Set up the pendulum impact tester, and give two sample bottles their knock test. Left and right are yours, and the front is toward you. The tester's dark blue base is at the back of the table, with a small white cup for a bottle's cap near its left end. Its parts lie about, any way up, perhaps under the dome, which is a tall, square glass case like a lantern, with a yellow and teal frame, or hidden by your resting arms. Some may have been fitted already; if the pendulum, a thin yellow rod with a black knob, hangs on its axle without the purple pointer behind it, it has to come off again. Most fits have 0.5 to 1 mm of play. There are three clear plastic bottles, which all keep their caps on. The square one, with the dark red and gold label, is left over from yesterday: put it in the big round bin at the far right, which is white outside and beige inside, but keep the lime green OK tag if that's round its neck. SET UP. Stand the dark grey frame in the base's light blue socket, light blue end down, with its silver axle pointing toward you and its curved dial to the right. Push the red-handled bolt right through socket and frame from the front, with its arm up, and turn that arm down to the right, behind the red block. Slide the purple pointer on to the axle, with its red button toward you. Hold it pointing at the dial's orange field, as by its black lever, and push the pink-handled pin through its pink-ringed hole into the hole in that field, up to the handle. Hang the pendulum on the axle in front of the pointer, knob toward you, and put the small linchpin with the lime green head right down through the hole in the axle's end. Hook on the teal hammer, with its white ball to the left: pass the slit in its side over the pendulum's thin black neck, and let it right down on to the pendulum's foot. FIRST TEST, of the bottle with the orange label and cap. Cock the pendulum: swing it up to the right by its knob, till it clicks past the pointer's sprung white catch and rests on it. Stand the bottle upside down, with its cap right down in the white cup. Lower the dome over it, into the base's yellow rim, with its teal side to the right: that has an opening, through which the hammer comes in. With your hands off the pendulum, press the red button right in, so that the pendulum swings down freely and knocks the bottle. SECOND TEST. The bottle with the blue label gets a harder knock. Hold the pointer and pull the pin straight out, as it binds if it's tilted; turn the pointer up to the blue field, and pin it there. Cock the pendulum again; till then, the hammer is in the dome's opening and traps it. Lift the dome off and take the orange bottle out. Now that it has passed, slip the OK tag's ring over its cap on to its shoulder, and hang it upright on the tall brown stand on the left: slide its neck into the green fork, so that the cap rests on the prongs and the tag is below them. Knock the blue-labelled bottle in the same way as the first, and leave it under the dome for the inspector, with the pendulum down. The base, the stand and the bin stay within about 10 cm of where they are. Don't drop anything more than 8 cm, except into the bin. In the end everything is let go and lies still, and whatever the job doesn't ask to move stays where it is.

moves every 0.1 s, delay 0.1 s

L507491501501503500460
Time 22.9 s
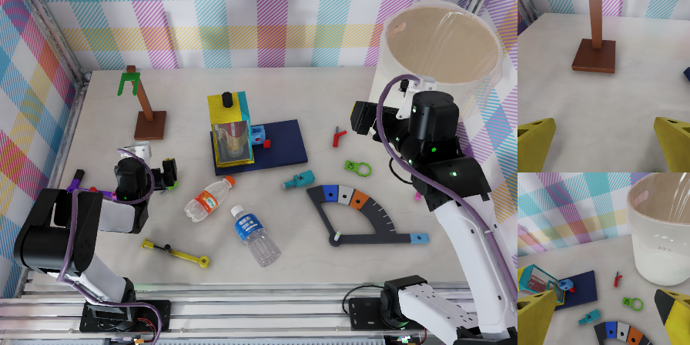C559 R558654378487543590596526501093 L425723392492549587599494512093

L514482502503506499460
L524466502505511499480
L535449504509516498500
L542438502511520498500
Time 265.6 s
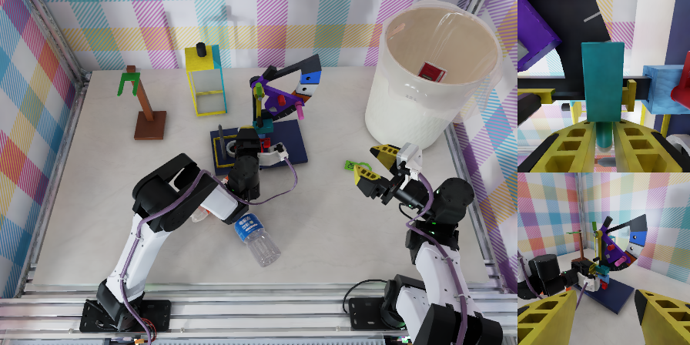C559 R552676363426494567567502575055 L490708411496500600503600501015

L499508500
L499505501
hold
hold
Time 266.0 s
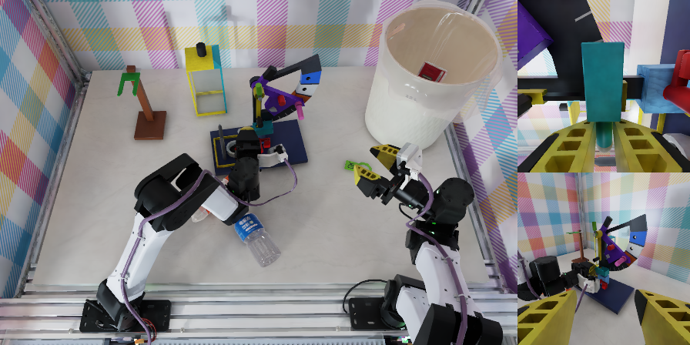C559 R552676363426494567567502575055 L490710410496500600503600500015

hold
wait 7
L500502500499500500528
L500502500499500500528
L500502500499501500521
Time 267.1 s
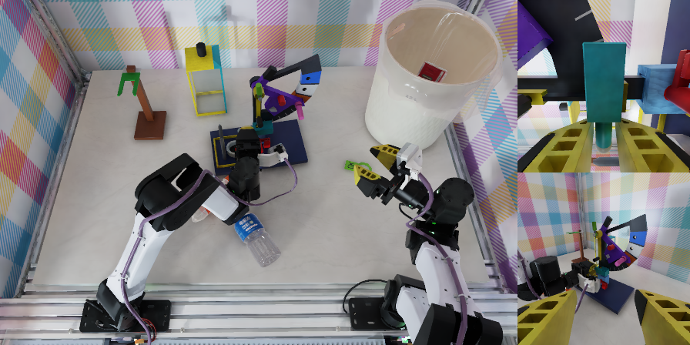C559 R552676363426494567567502575055 L490710411495500600503600500041

L500502499
L500502499
L501502499
L500503499
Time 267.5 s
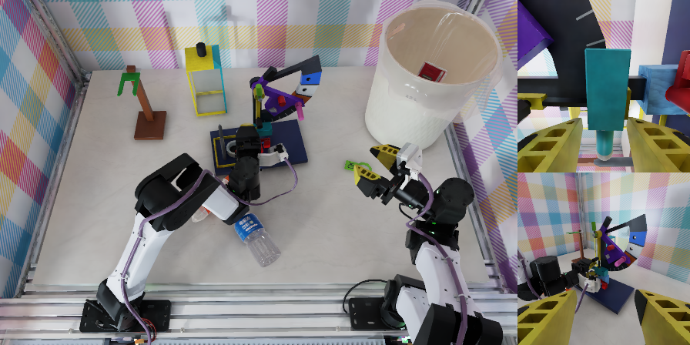C559 R552676363426494567567502575055 L490710411495500600503600500041

L500502499
L500502499
L500503498
L500503499
L500502499
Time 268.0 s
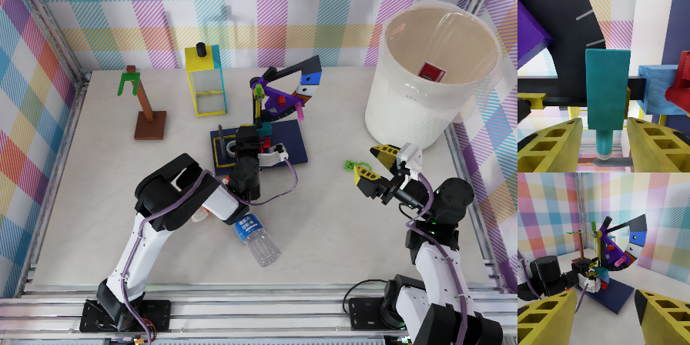C559 R552676363426494567567502575055 L490710411495500600503600500041

L500502499
hold
hold
L501498500
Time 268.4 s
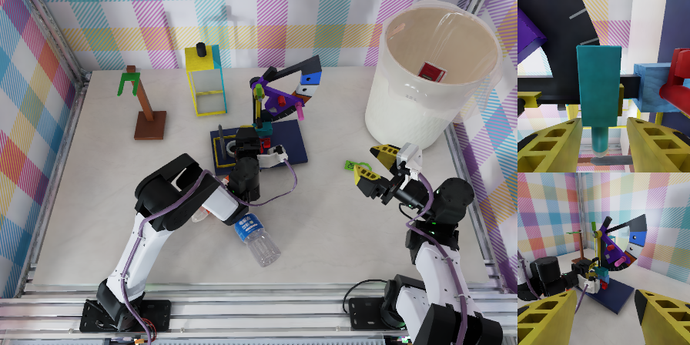C559 R552676363426494567567502575055 L490711410495501600502600499041

L501498500
L500498500
L500498500
R500500500500500500484 L500497491
R500500499500500500484 L501496483
R500500500500500500491 L500488475
